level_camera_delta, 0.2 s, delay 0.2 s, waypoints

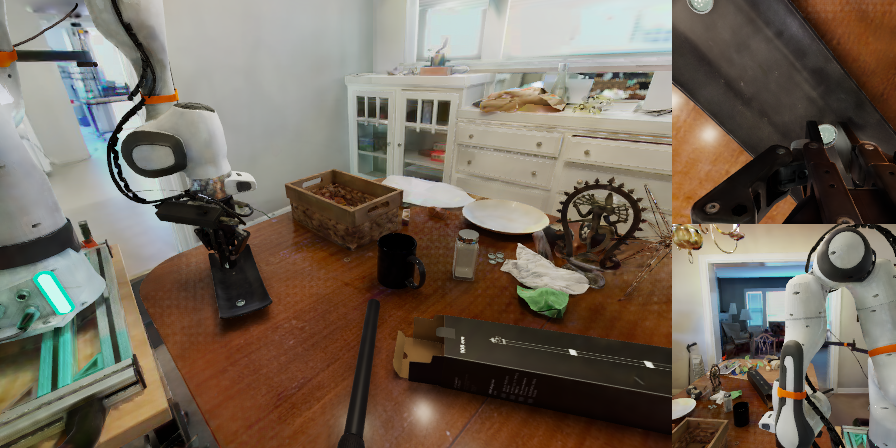R -273 412 640, -2 100 -1, -94 -1 33, 18. Camera 454, -3 46 89, 100 6 0

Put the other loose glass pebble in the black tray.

R506510502501498499482
